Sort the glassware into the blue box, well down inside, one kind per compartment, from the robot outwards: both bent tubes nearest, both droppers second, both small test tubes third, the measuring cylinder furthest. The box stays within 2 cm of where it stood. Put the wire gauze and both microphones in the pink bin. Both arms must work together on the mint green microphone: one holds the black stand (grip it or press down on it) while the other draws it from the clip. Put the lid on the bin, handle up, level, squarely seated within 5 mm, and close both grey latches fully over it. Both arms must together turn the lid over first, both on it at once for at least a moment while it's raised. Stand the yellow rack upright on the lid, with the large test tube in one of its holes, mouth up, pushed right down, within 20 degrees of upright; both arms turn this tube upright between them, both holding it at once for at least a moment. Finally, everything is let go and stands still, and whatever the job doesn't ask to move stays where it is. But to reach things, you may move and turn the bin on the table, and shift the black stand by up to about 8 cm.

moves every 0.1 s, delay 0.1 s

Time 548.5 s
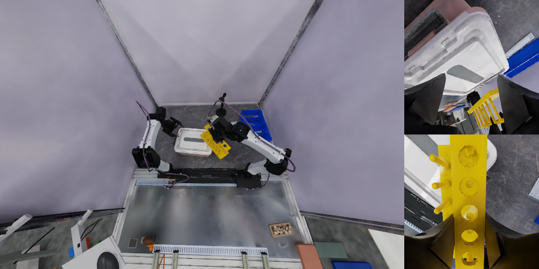C561 R514670341458576549578503562039 L446686368536590523555459573076

R455505519 L488488490519528488500
R453506521 L491488489518526489500
R467503516 L497488490514521490500
R468501517 L498491489512520490500
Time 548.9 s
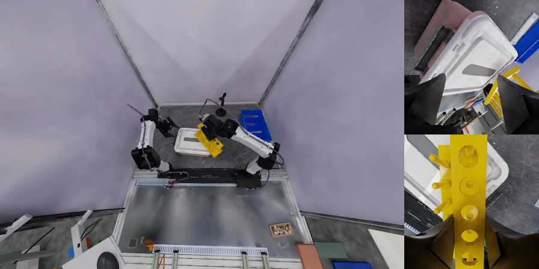C561 R501672345457577547577504564039 L440685367546585527565447554076

R467501517502502501490 L498493489511520489500
R460501521 L494495489512520488500
R470506516 L497495492509516489500
R470508515 L497499492510518488500
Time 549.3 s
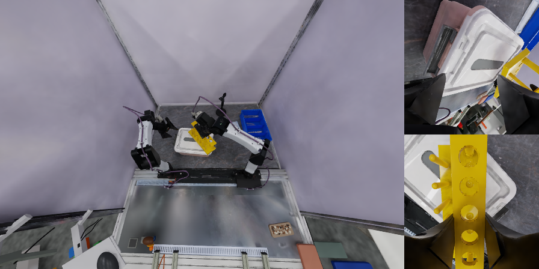C561 R490671350455576548576504565039 L437685365552581528570441540076

R469506516 L497502492512520487500
R472502514 L497501492511518487500
R479513511500502498490 L497507493513520486500
R489524506499502495490 L499509494515522485500
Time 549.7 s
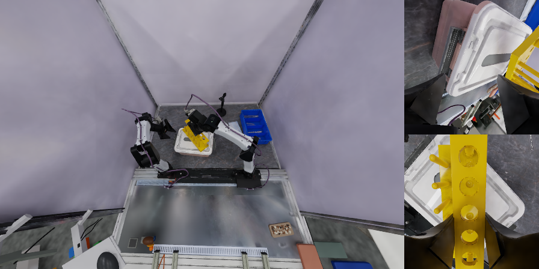C561 R479672355453574548576505565039 L434688363559577525572436526076

R495524505499502496490 L500511495516522484500
R496526504499502497490 L500512496516521484500
R498527504500502497490 L503510497516518485500
R499526503500502497490 L506507499515515486500
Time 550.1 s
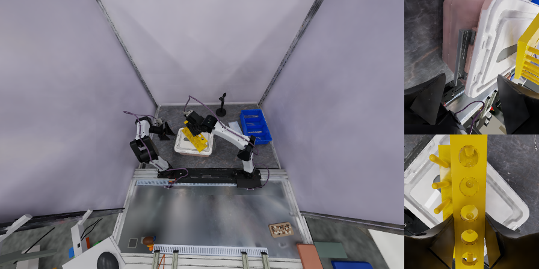C561 R478677356455575548576505565039 L432695361568571519571430506076

R500515503 L511504501512510487500
R500506503 L513501503509506488500
R501503502 L512496505507502489500
R502503501 L510493507507501490500
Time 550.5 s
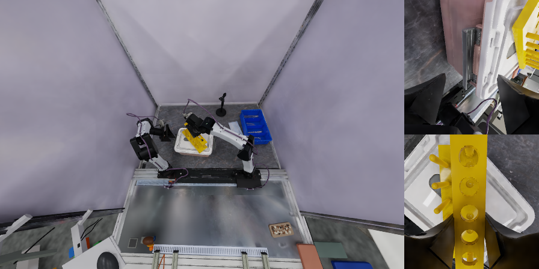C561 R477681356456576547576504565039 L433699359572567516569427495076

R504504501501502499518 L508491508506500491500
R504503501501502499518 L508490507506500491500
R504502500501502499517 L508490506505500490500
R504500500 L508490506505500490500
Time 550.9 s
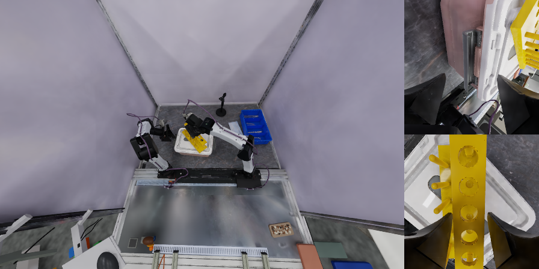C561 R477682357456576548576503564054 L434700360573567516568427493076

R503499499 L507490505504500491500
R502500499 L506491504503499492500
R501501499 L505492502502499494500
R501490499 L504493501501499496500
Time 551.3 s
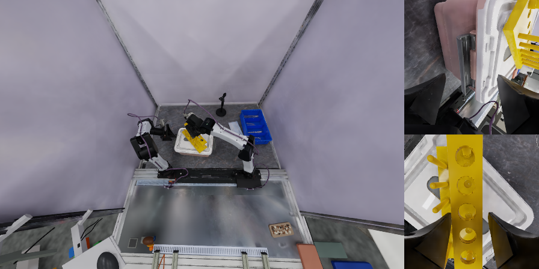C561 R477681357457575549577503563055 L435698361576562518564424490076

R501477498 L502496500
R507463497497502502520 L500498499
R512460497494504505520
R517476495491504502515
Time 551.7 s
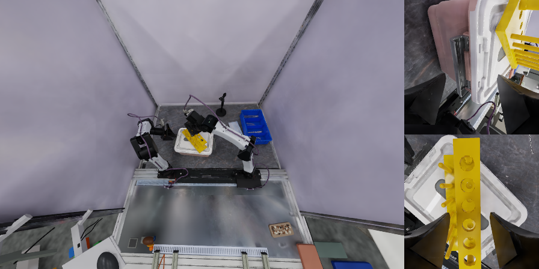C561 R477670357453571552578506563067 L436697361578559519562422490076

R529495492486506504500
R537505491483507508500
R533510491484506508500
R532497490486506514500
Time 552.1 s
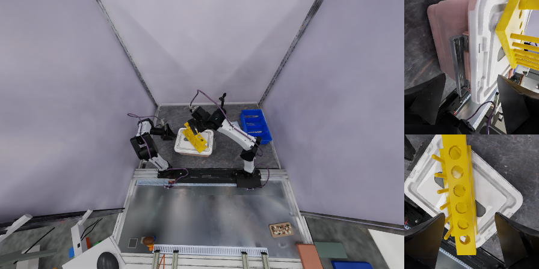C561 R487667354455575548582514556075 L436697361578559519562422490076

R526490491489506520500
R521498491489504517500
R524501492488506518500
R523501494487507520500
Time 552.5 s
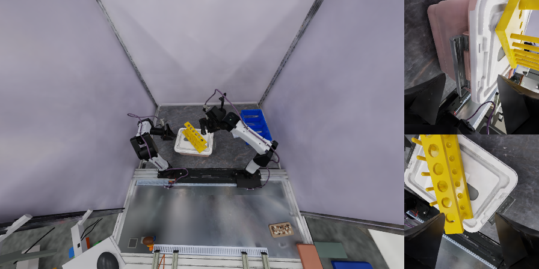C561 R499666351449573546584530546075 L436697361578559519562422490076

R516505495488504516500
R514513495487505518500
R508520496487505520500
R503522495488503516500
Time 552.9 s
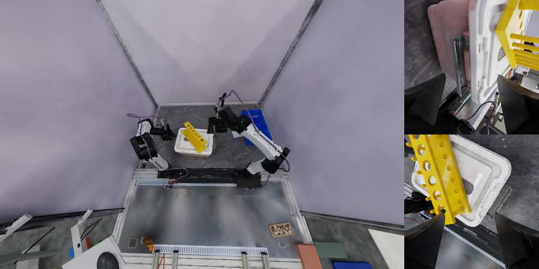C561 R509668350444570544583545533075 L436697361578559519562422490076

R502523498489504517500
R497522501491504520500
R498525499491503518500
R501526501490505519500
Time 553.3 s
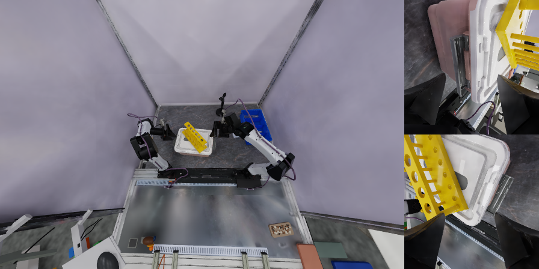C561 R513679348439567542579558520075 L436697361578559519562422490076

R499523503491505521500
R499521502492504519500
R500520501491503518500
R497514502493502517500
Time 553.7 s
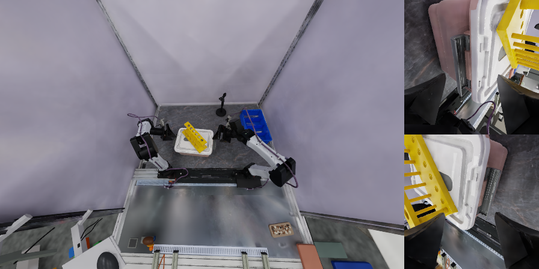C561 R517689347435563542571570506075 L436697361578560519562422490076

R497514501494502516500
R497513501494501514500
R495509502496500512500
R494506503497499511500
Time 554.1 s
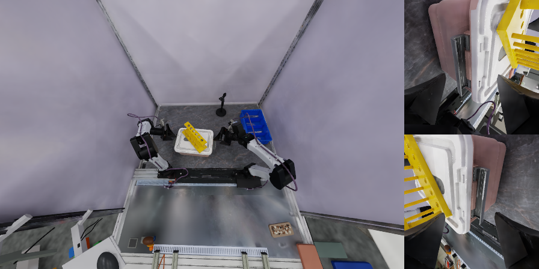C561 R519695347430558542563577498075 L436697361578560519562422490076

R494505502497499509500
R495504501497498508500
R493503502498497506500
R492504502498497505500
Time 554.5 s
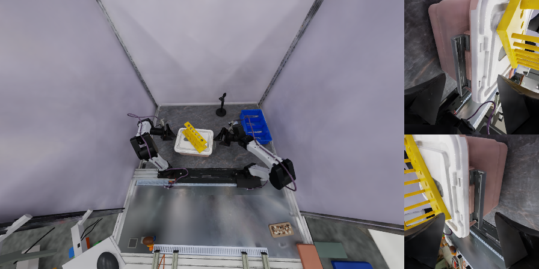C561 R518698348428555543559581495075 L436697361578560519562422490076

R491506502498497504500
R492508502497497503500
R494509501497497502500
R494507499497496502500
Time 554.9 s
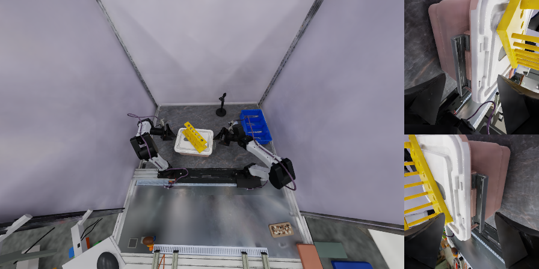C561 R517698349427553544557582495075 L436697361578560519562422490076

R495506498497496501500
R495506498497496501500
R496506498497496501500
R496505497497497501500
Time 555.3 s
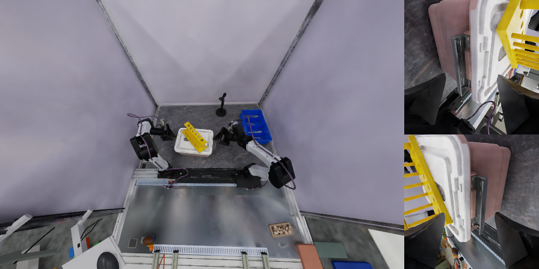C561 R517699349427553544556582495075 L436697361578560519562422490076

R497501498499497501500
R498499498
hold
hold
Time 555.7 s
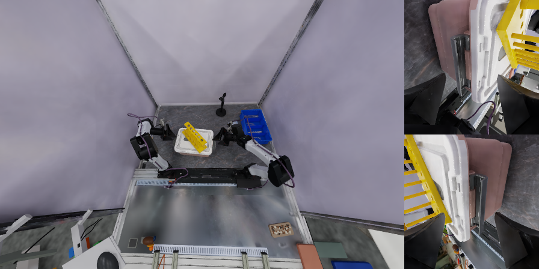C561 R516699349425553541556583494075 L436697361578560519562422490076

hold
hold
R492506502 L508505500
R483511503 L516511500
R477517504 L523517498
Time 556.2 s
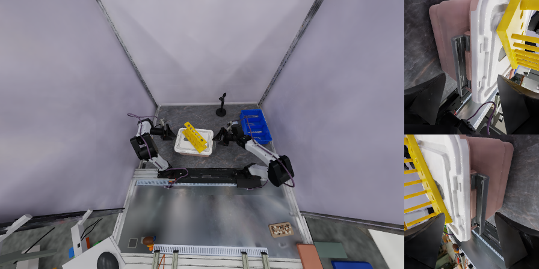C561 R515700348425552540555583495075 L436697361577560520563423490076

R477520506 L528521496
R487517509500505500500 L520521499
R496513510501506501500 L510519502
R501506510502506501500 L504512503
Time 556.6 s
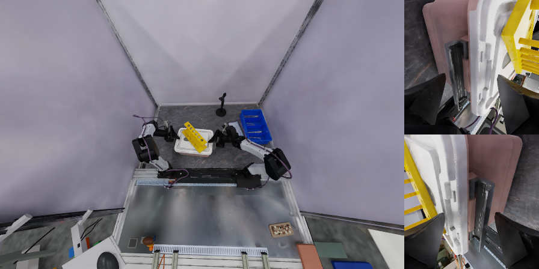C561 R508706347424554536556583497075 L442702359577561519563423490076

R502501508502505501500 L503508502
R501499507501505500489 L505505499498500497488
R500498507500505499489 L507502497498501497488
R501497506499505496481 L507500497498501500481
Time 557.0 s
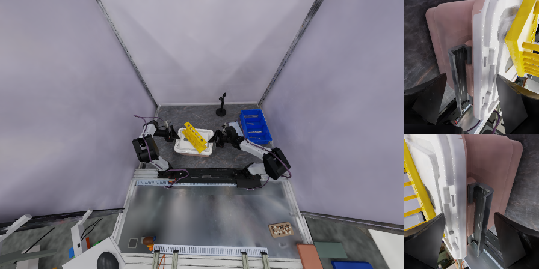C561 R507706348423551538554584498069 L442703360577561520563423490070

R502497505498505493488 L505501497499501505489
R504496504497505486485 L502500498500501512486
R506495504497504480487 L501498498501501517487
R506494504498504476484 L501497498501501520484
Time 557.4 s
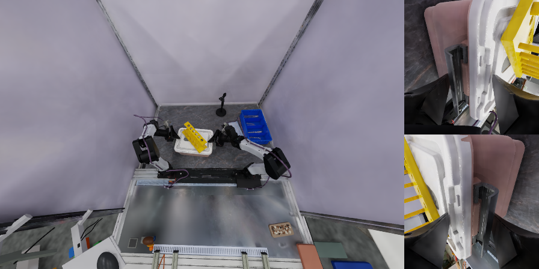C561 R507705348426555538558581495060 L443702360574564521567426491061

R506494505499503475485 L501497499502502522484
R506493505499503475481 L502496500501502522481
R505492504500503475483 L503496499501502522482
R506493504500502475486 L504496498500502521480
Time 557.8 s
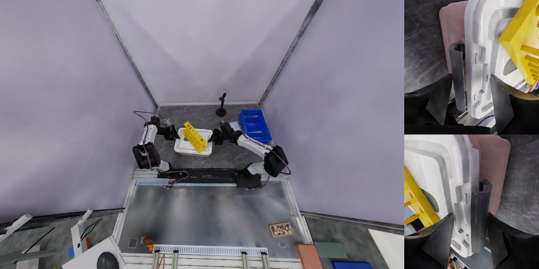C561 R507703348439571536574567493046 L442700360558578524582443489051

R507494503500503475490 L503498497499501520489
R509497503500503480489 L504499498498500513490
R512501502501503484489 L507497498498501507491
R513504502502503488489 L508496497499502502491
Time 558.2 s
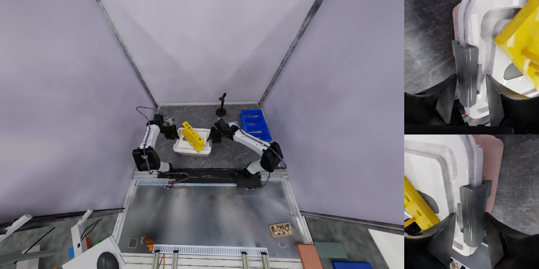C561 R505700349450580534583556492044 L442700361542588524591460489043

R512503502502502490490 L508497497
R511502502502502490490 L508497498
R511502502502502490490 L508497498
R511503502502502491490 L507497498
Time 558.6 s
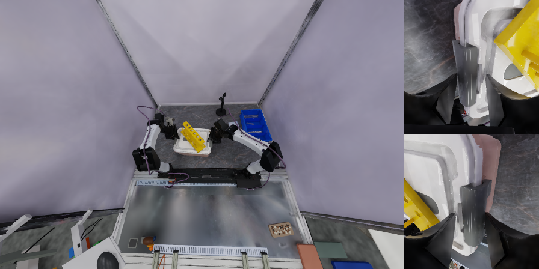C561 R506700349452581534584553492044 L442699360540588524592461489042

R509503503502502493490 L506497498
R508503504502502495490 L504497499
R506502504502502496490 L503497499
R505503505502501497490 L503497500
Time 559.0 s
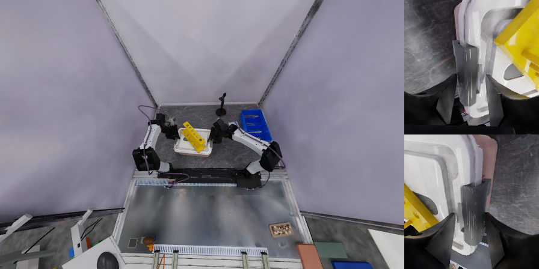C561 R507700348456583534587549491044 L443699360539589523592463488042

R505503505502501498490 L503498501
R505503504 L502498501
R505503504 L502498501
R504502504 L502498501
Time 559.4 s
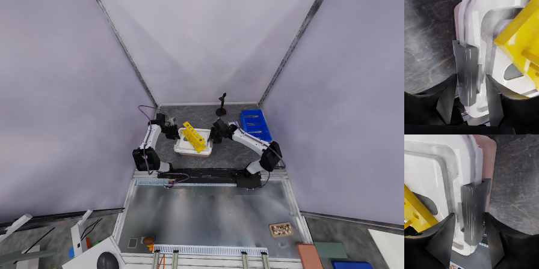C561 R507700348457583535587549492044 L443699360539589523592463488042

R504502503 L502498501
R503502502 L502498501
R503502502 L502498501
R503502501 L502498501
R502502501 L502498500
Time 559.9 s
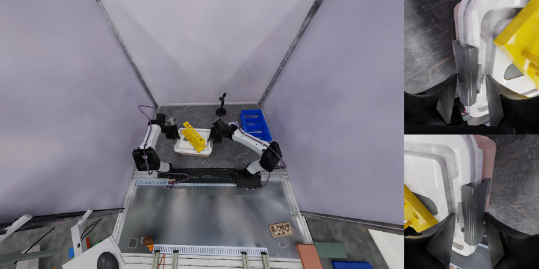C561 R507700349457583535587549492044 L443699360539589523592463488042

R502503500 L502498500
R502502500 L502498500
R502502500 L502498500
R502503499 L502499500
R502503499 L502499501
R502502499 L502499500
R502502499 L502499500
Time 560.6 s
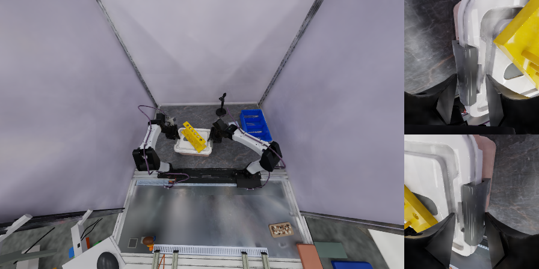C561 R507700349457583536587548493044 L443699360539589523592463488042

R502502499 L502499500
R502502499 L502499500
R502504499 L502500500
R501506499 L502500500
R501507499 L502501500
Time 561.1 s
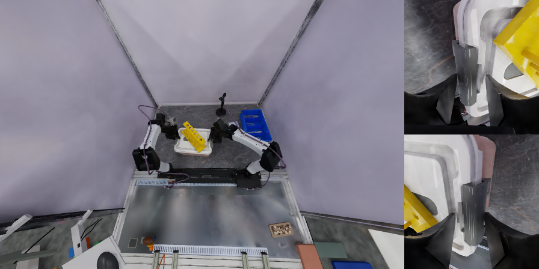C561 R507701349457582536587549493044 L443699360539589523592462488042

R501508499 L502501500
R501507499499501499514 L502501499499500499514
R501507498498501499508 L501502499499500499509
R496503497498500501507 L498503499499498501507
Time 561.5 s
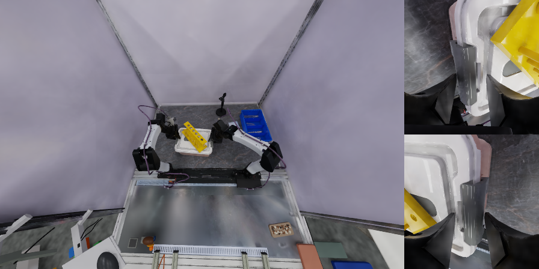C561 R509702350460583538588546493049 L445698360543587523590459485049

R492501496497499503500 L494506500498496504500
R491502495496498503500 L493507500498496505500
R491502494496498504500 L493507500498496505500
R491502494496498504500 L493507500498496505500
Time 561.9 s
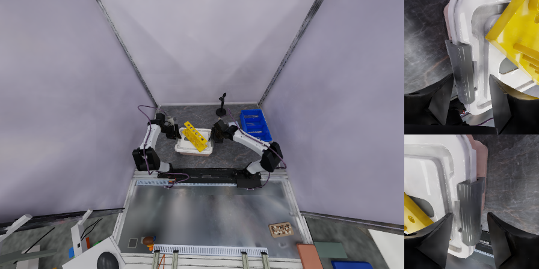C561 R510702350461583540589545492053 L445698360545586523589457484052

R491490494496498504500 L494497500498497505500
R491478494496498504500 L494488500499498504500
R489457501498496503487 L494476499499499504500
R487437508500493503487 L494467499500500504500
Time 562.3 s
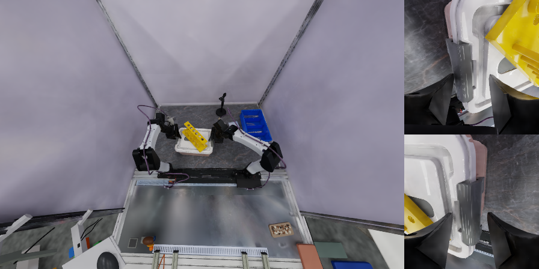C561 R510702350463584539590543492051 L445696360544587523590457488052

R482433520505490504490 L494471498499500504500
R481440526507487505500 L494480496498500505500
R479453527507485505500 L494488494496501505500
R482467515504487505500 L494496495496501505500
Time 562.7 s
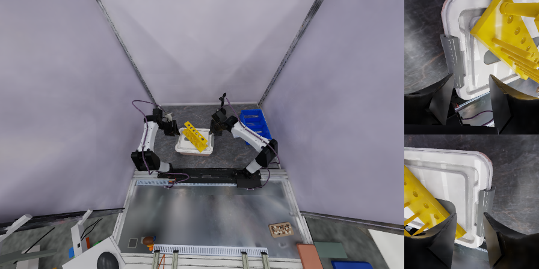C561 R509689359465584542592540498040 L445685361545586525589457487052

R479472519505486506500 L492499498497501505500
R476474524506485507500 L492502499497500505500
R471472536509484509500 L492501501498500505500
R473474528507487510500 L492502502498500505500
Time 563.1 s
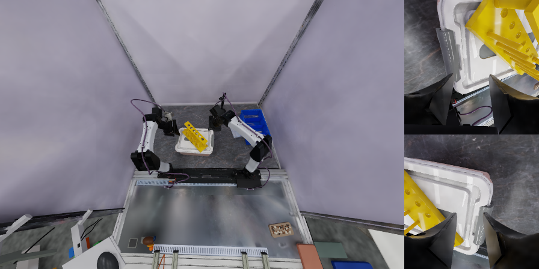C561 R507687368466584542594534508040 L446682359545586524589457488052

R472474527508486510500 L492503503499501505500
R468469530510484512500 L492506503498501505500
R464466539513483513500 L492507503499501505500
R467469528510485513500 L492507504499501505500
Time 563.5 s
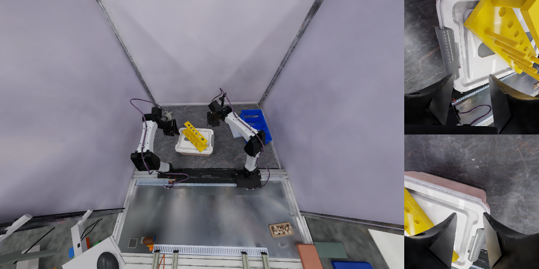C561 R506688379466583544594530517040 L446681359545586524589457488052

R467470530511485513500 L492506504499501505500
R465467533513484514500 L492506504499501505500
R462464541515482514500 L492505503500501505500
R465466532513484515500 L493504501501501504500
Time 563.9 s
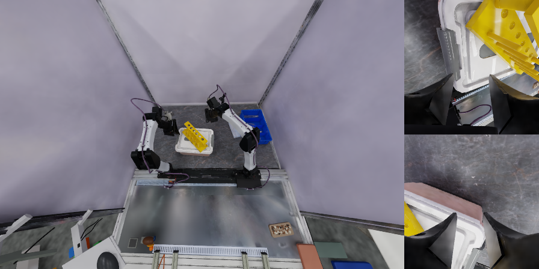C561 R503689390464580547593526527040 L445682360544587522590457489052

R466472531513483514500 L495501500501500503500
R465475531514482513500 L497501500
R461475539517480514500 L499500499
R463473531514483514500
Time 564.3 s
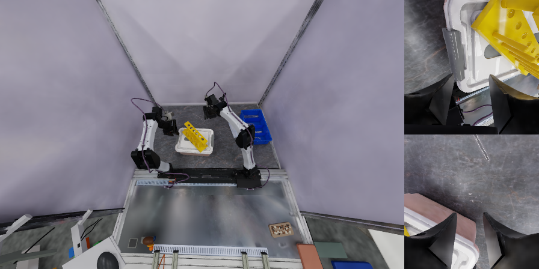C561 R501692400460577550590523537040 L444683360541588522591460488052

R466481527513483513500
R466485525514482513500
R464490529515480513500
R465486523513483513500
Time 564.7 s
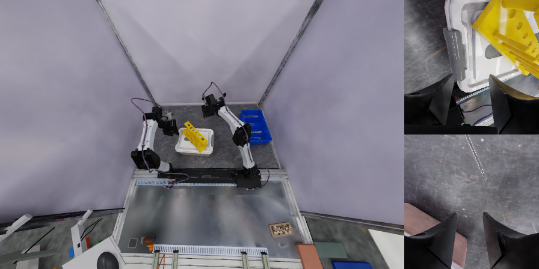C561 R498697409457574551587518547040 L444683360541588522591461488052

R466495522511483512500
R466498521511482511500
R464499524513481512500
R467493519511483512500
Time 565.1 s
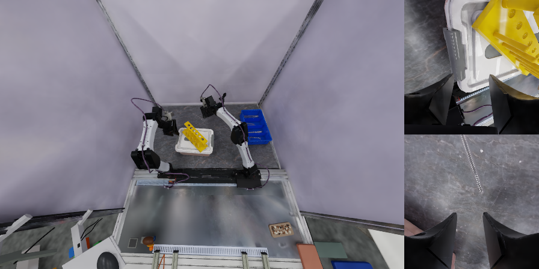C561 R496706415455573551582513555040 L444683360541588522591461488052

R467495520511483512500
R466497521512482511500
R464502525513481511500
R466493519511483512500
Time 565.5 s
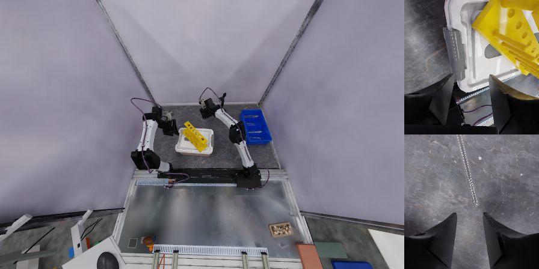C561 R495717421453572550578507563040 L444683360541588523591461487052

R466489520511483513500
R465479522513484514500
R463475524514484515500
R465474520512485514500
